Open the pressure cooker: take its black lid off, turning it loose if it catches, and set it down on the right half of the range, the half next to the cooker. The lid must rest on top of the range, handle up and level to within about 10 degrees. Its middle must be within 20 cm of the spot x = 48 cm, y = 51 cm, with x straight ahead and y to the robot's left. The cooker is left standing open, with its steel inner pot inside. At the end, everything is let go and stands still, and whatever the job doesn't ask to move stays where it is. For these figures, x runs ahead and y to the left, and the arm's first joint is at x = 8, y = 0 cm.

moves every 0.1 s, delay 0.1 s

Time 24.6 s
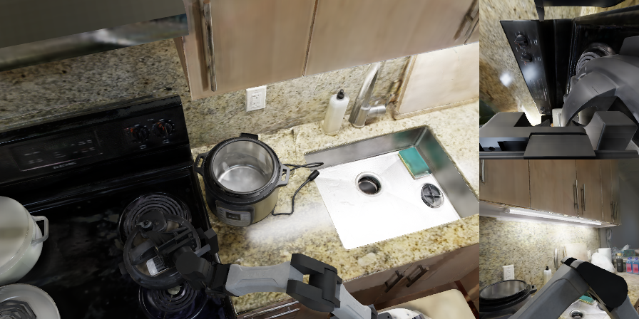C556 R436766365442513581503599486041

R502514499500497488500
R502514499500497488500
R502513499501498489500
R501513500501498490500
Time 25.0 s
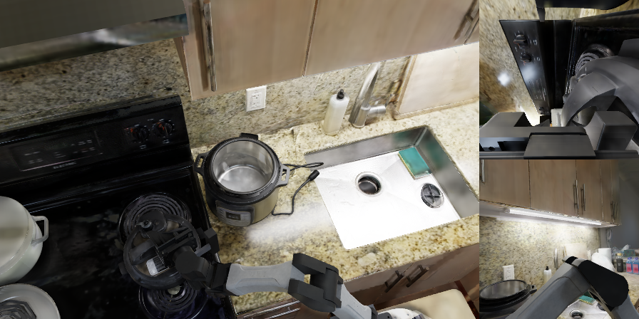C556 R437767365443515581506599485041

R501513500501499492500
R501512500500499494500
R500509500500499497500
R500505500
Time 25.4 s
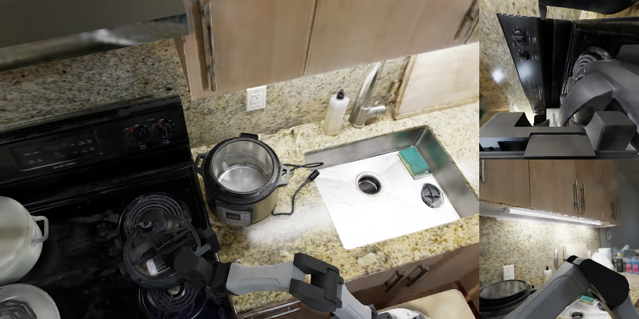C556 R437769364443519580513598486041

R500503500
R500503500
R500503500
R500503501
R500503500
R500503500
R500503500
R500503501
R500503501
R500502500
R500503500
R500503500
R500502500
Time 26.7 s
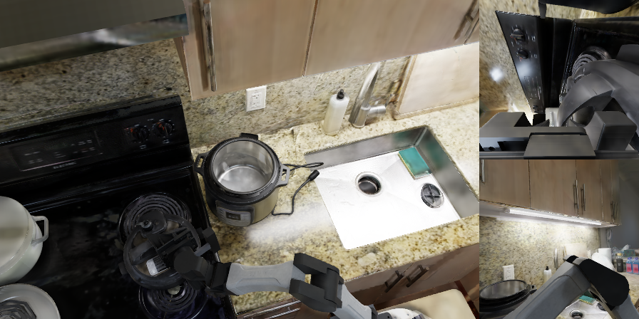C556 R437769364442519579513598486041

R500503500
R500504500
R500503500
R500503500
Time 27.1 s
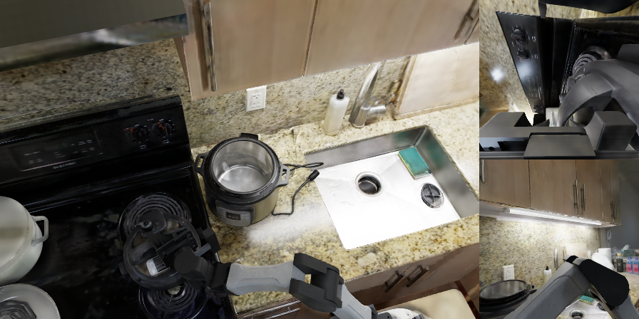C556 R437769364442518579513598487041

R500503500
R500503500
R500502500
hold
R504500495
R508499489
R517495478
R523484469
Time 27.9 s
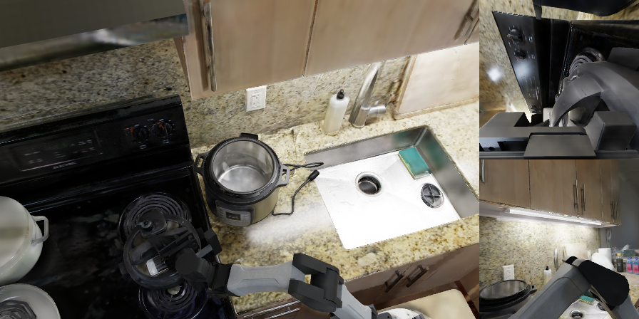C556 R438772363442520579514598486041

R522481468
R522475467
R523470473501503502500
R526469478500504502500
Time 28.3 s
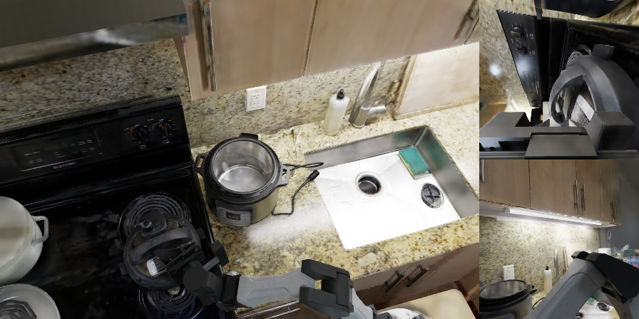C556 R443771352440520577516598486040

R522471485500505502500
R522465485500504501500
R524461483500504499500
R521469487500504498500
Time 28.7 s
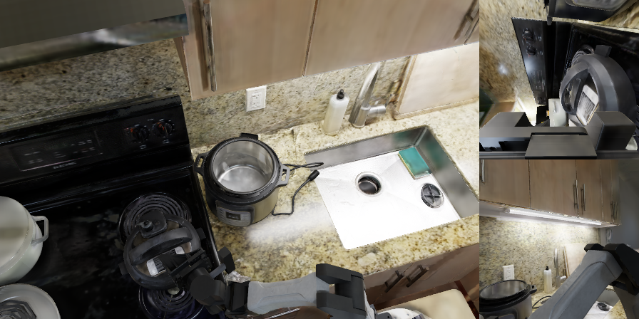C556 R448763346439518577513598487040

R517478493500504499500
R512490500500504498500
R509498503499504497500
R508498503499504497500
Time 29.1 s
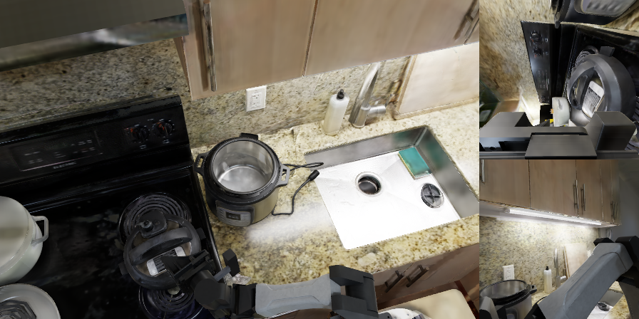C556 R451757343439517578511599487040

R508496503500504498500
R507494502500503499500
R505490500
R502489499
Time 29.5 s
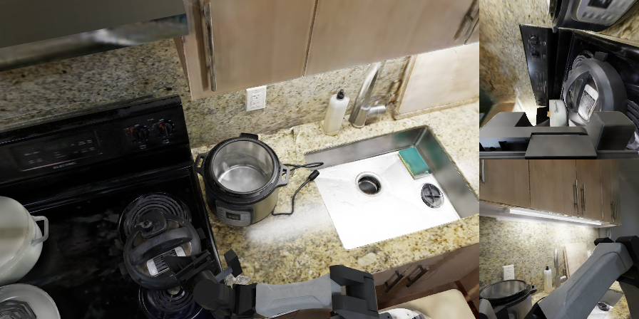C556 R452758344442520579515598486040

R500491498
R498495498
R497497499
R497497499
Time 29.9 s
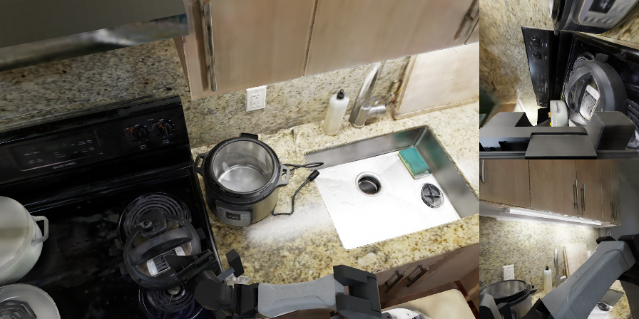C556 R453757344443519580514598486040

R498497500
R498498500
hold
hold
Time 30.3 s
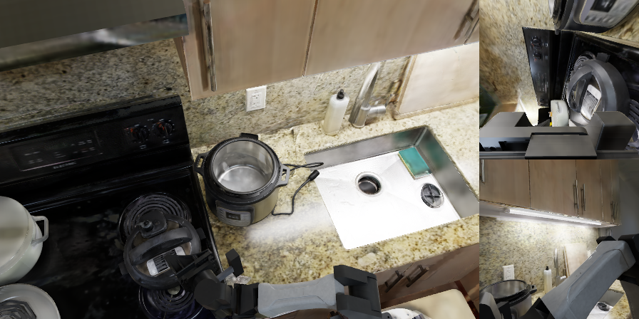C556 R453756344443519580513598486040

hold
hold
hold
hold
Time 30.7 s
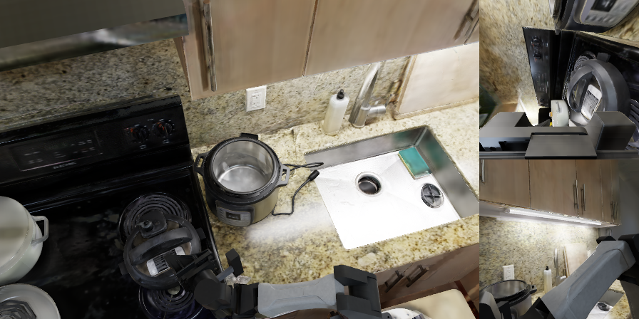C556 R453756344443519580513598486040

hold
hold
hold
hold
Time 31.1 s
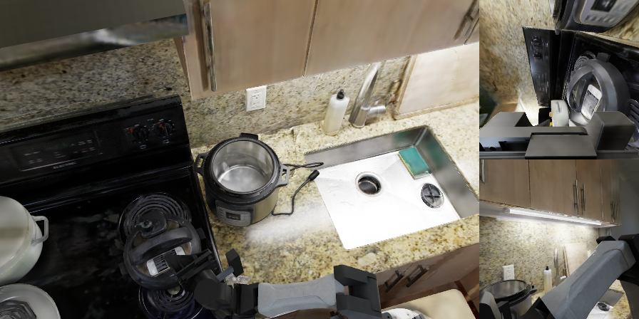C556 R453756344443519580513598486040

hold
hold
hold
hold
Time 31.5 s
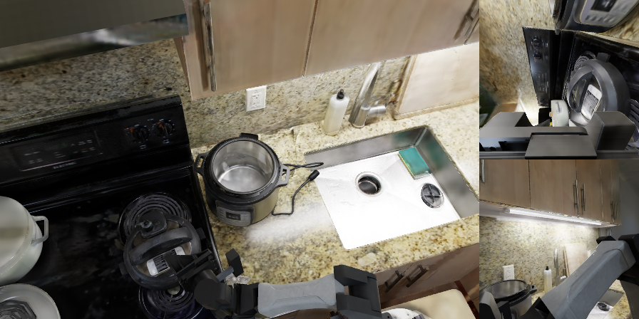C556 R453756344443519580513598486040

done
